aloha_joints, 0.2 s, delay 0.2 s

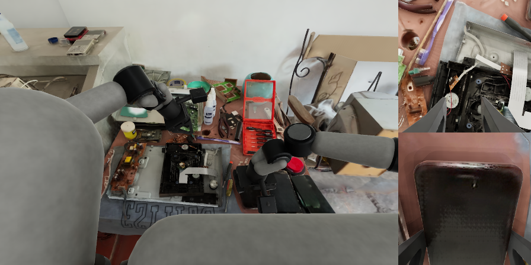R joints -39 59 -68 -123 -57 -35 -68, 329 -111 13, -1 -1 -100, -8 100 -1, 67. L joints -32 57 -35 -132 18 57 -50, 471 86 149, 13 -48 -87, -97 -26 0, 30. Torso joints 520. Base. Camera 61 60 556, 69 -1 -72, -1 -100 1
[-0.558, 0.988, -0.609, -2.305, 0.306, 0.999, -0.876, 0.33, -0.685, 1.028, -1.182, -2.140, -0.991, -0.613, -1.180, 0.75, 0.520, 0.000, 0.000, 0.000]

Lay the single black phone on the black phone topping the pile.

[-0.558, 0.988, -0.609, -2.305, 0.306, 0.999, -0.876, 0.33, -0.697, 1.037, -1.182, -2.153, -0.968, -0.613, -1.190, 0.55, 0.520, 0.000, 0.000, 0.000]
